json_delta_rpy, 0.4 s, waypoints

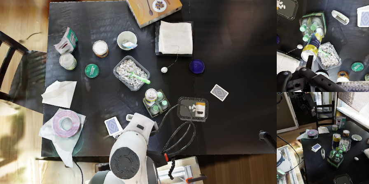R 310 -28 468, 24 -14 -96, -13 98 -17, 88. Camera 283 -24 1352, 18 -4 -98, -20 -98 0

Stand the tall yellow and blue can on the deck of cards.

{"arm": {"position": {"x": 35.1, "y": -27.7, "z": -30.0}}}
